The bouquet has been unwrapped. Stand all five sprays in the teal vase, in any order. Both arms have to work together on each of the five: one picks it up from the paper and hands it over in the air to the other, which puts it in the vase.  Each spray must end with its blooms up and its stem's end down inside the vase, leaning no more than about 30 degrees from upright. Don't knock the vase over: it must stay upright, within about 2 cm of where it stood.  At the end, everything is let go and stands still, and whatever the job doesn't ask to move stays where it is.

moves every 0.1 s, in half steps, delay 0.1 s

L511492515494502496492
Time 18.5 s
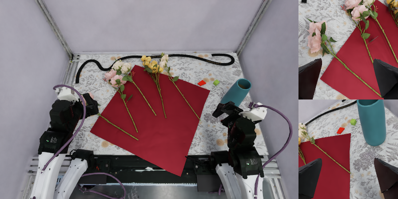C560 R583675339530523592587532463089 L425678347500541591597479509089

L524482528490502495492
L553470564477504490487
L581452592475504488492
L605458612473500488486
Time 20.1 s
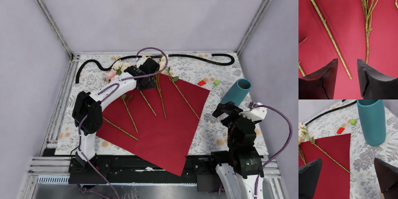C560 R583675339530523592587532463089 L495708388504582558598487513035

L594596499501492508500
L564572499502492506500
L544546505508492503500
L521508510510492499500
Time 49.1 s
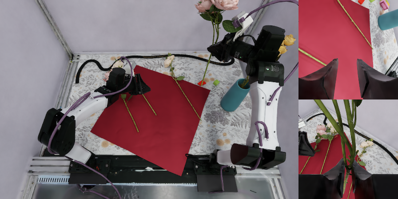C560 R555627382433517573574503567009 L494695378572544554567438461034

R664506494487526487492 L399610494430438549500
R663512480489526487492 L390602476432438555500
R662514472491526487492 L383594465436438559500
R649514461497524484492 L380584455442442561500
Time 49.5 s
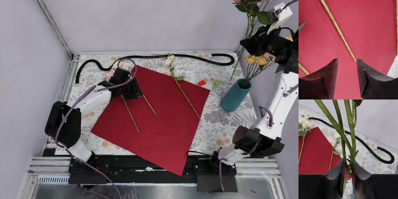C560 R589622385454522586587494548009 L480713377540579547588452505034

R637512451500524480492 L380576449448448560500
R585510451506514479492 L400560455460458549500
R543502457510506479492 L421548466473468540500
R504504472507498487492 L448524482486478525500
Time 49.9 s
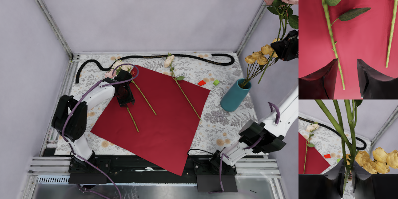C560 R613621379472523593593482532009 L466725370508595530593481532034

R487498481505494492492 L467506494493484515500
R483498487504494494492 L480498500497488508500
R487506493 L484496501498490506500
R490512495 L486496503500490506500
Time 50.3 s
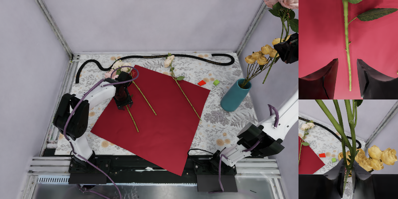C560 R614620377473521594592476532008 L463728368501596526593489536034

R489512493 L488496505500492504500
R491512493 L490496505500492504500
R491506493 L492496505
R492504495 L496498504
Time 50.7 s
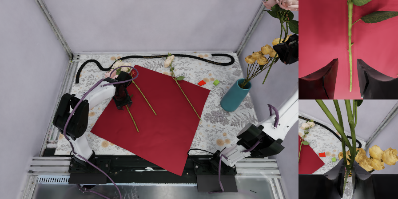C560 R613621377472522593591476533008 L461727368498596526592491539034

R494504496
R498508498
R500508498
R500506500
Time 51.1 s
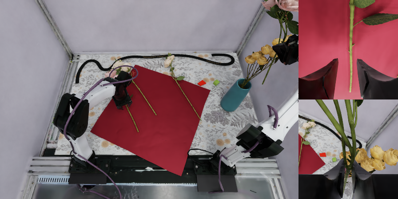C560 R612621376471522593591475534008 L461727369497596526591492540034

hold
hold
hold
hold
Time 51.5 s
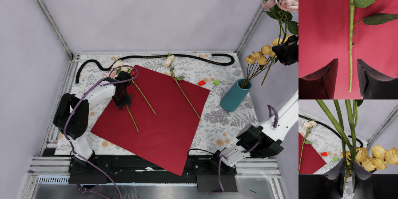C560 R612621376471522593591477534008 L461727369497596526591492540034

R495502514500512500492 L508512503
R488504529500522498492 L516526505500496500500
R480506552502542496492 L519544507
R475494572507560489492 L521554508
R489488571511568487492 L519548507504498498494
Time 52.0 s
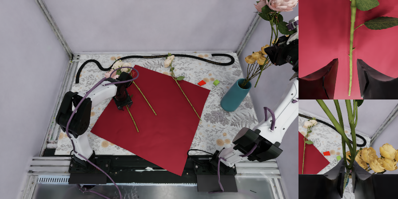C560 R607626380476527593593480529008 L461731369496597525590493543034

R513480565515574489492 L516542501504500498494
R540480551517572491492 L512538493502502500493
R545482541515568493492 L509538489
R540490529515554493492 L507536487
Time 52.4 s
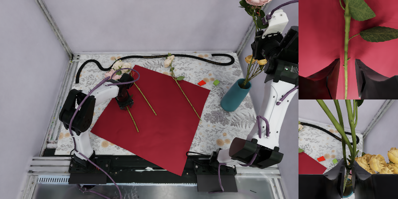C560 R601630388500528596597475507008 L463736372497596527590491544027

R534492520517542493492 L505532484
R535504509518532495492 L505528484
R532506502518522495492 L505530484
R526502500520516494492 L505532484
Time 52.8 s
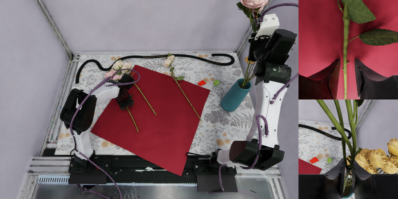C560 R603637390515530594596474493008 L463737372497596527590491543026

R522500500522512494492 L505532484
R522500500522510494492 L505532484
R522502502520510494492 L505532484
R526514500520510494492 L505532484498502500483
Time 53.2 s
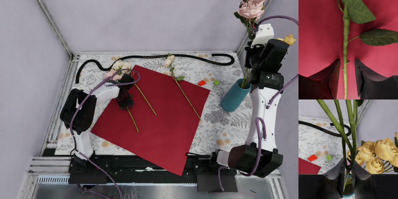C560 R604645389517530594596473491008 L463737372497596527590491543026

R530528498520508494492 L505530484498502500483
R532556494520508494492 L509528485500502500479
R532566494522506494492 L515526489500502496490
R526574498522504494492 L517526489500504494495
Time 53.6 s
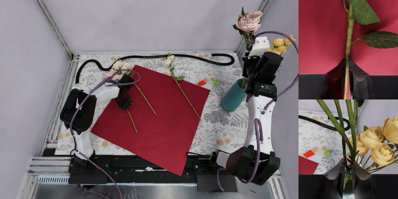C560 R606656386519531593596474489008 L461737371494596526590494544006

R522574504521504492492 L517524489500504494500
R519556509521502492492 L515504487500504494500
R517536513523502490492 L513484487500504494496
R519508515525504490492 L520450494502504494496
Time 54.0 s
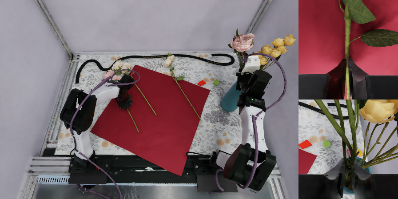C560 R607679383519532593596475489008 L461737371494596526590493544005

R519496515523504490492 L524416502501504492496
R519490511517504493492 L542366519509508483496
R517490509512504495492 L554330530518512477496
R515490507510504495514 L566312523525520466496
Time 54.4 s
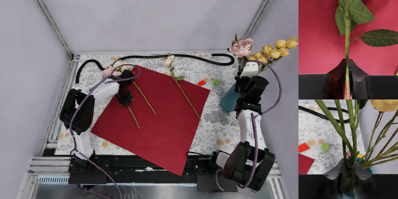C560 R608681384519525595596474488008 L464728375497596528590490543005

R515490507508506495508 L571308513531526462496
R515490507508506495517 L580314500537536457496
R512492505506506498509 L588316495543544453496
R508488479506506498508 L596314491550554450496
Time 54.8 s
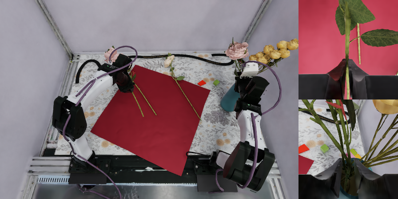C560 R608680384519523595596473488022 L473701381515589544589468534005

R502488452504504498500 L604306492560560445496
R491486402 L610302490570566443496
R480484365 L613298485578570442496
R438488346496496500500 L613304477584574445496
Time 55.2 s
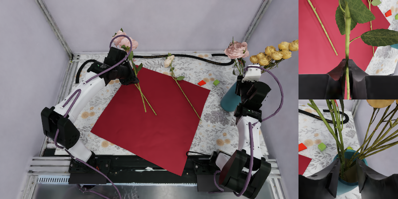C560 R609678376522519596595472483026 L483678381544571555583444506005

R402500343488488501500 L608316468588576447496
R343502382479454508500 L603340456591578453496
R303506417467426515500 L596362447593580457496
R283486464466398529500 L590388439597580463496
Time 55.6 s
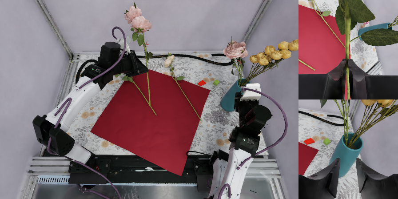C560 R595668354516510598594468488026 L496657380573538557564433463005

R278452485473386540500 L585402431602580464496
R285422500480386552509 L576438420604580466496
R284406508481384562509 L570464412608580468496
R278404515477386564510 L558514413602574472496
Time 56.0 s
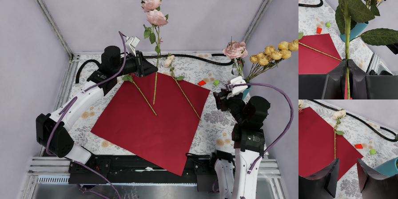C560 R568661354469518593592480534029 L505652376590513542541443429005

R281396519479394564505 L548554416595568477496
R319412514486422549507 L533562431573552482496
R356426509495450537505 L520550440557538486496
R422442498502476522500 L510508451545526487496
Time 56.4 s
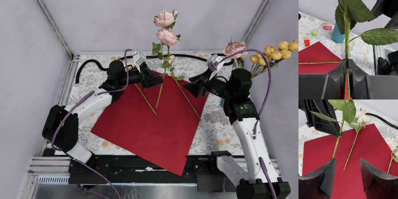C560 R533653361419513557559515579041 L512665368599495514511469406005

R461438491509490513500 L507482457537518487496
R490448497509500509500 L507478465527514490496
R494462496506500506500 L506490467520512494496
R496472498 L506496469516510497496
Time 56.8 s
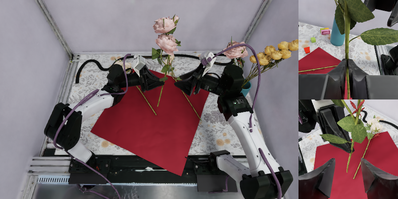C560 R525649360414507551552518584043 L513664366599489508505480402005

R498474496 L506500471514510497496
R498478496 L504498476510508497496
R498484496 L501496484508506497496
R498494498 L499494492
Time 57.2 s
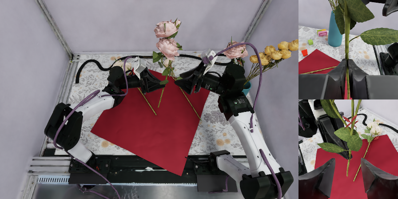C560 R525646360414505551551518584043 L513665363599488503501484401005

L498494496
hold
hold
hold
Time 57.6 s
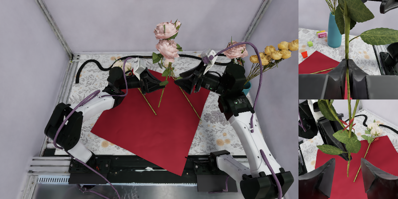C560 R525645360414505551551517584043 L513664362599488501500486401005

hold
R485506509498500502500
R469510518498502506500
R448514534497502508500
R440518549497504508500
R444520554496506506490 L500504502
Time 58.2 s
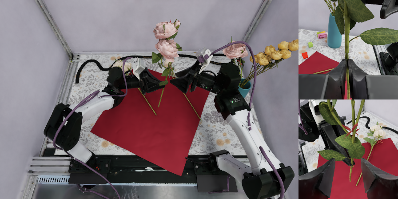C560 R519645361413503550549519585043 L513663362599487501500487401005

R454514550498508504490 L500504502
R475500536504508504475 L500504502
R490486523506506504482 L500504502
R501482514508504503487 L500504502
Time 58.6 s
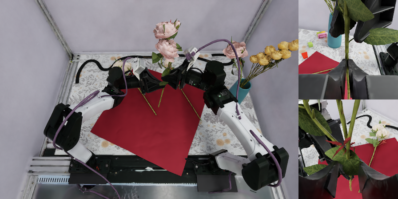C560 R512650367414505550550523584029 L513663362599487501500487401005

R503486510506504504500
R501492508
R500496506
R500498506502500500484
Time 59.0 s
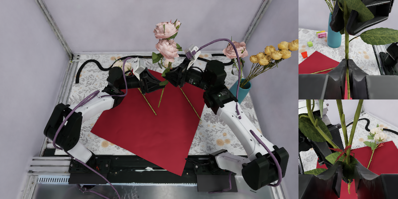C560 R512648368415503552551521583016 L513664362599488501500486401005

R500502504502500500484
R500504502500500500491
R500504502500500500494
R500504502500500500494
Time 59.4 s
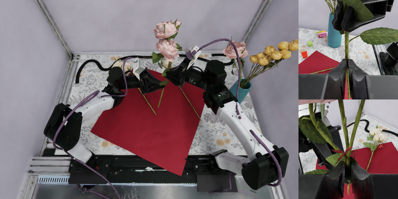C560 R512647368415502552551521583007 L513664362599488502500486401005

R500504502500500500494
L500500502500500500530
L500500500500500500530
L486498501500500500525
L472496500
R502502498 L450494504
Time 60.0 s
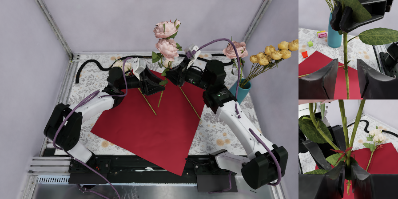C560 R512647369415502552551521583007 L513664362599488502500486401034

R502504498 L434486503498500500500
R522496494 L464482533486490499500
R539490491498504498494 L506486558472482500500
R582470498498518498494 L553504584458470503500
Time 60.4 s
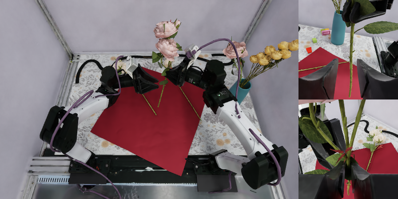C560 R512647369415502553552521583007 L506663365599488506504483402034

R612452501496530498494 L581518610448460506500
R639432509496548498494 L597546615441452511500
R650416517496558498494 L597566617439446515500
R656416518494570498494 L593582609441442521500
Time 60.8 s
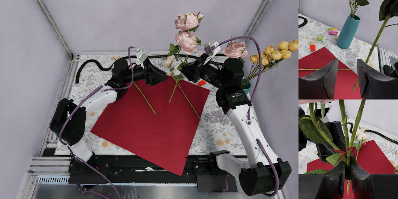C560 R531640372426501568566520572007 L518665378597494524520463409034

R664428520490578499494 L588590604446438524500
R669442511484586499494 L583604588450436530500
R677450503484590499494 L578614574454434534500
R681454486484594499494 L568628555461432539500
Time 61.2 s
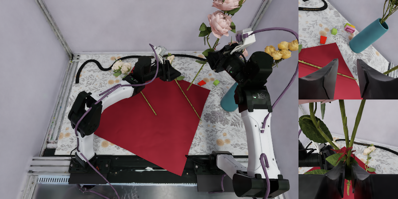C560 R555626376457500590589520542007 L534678390587514547547447429034

R687458474484596499494 L559636544467430545500
R687466458484598499494 L544642525476430552500
R686472446484598501494 L531642512484430555500
R683482430482600501494 L511638491495432561500
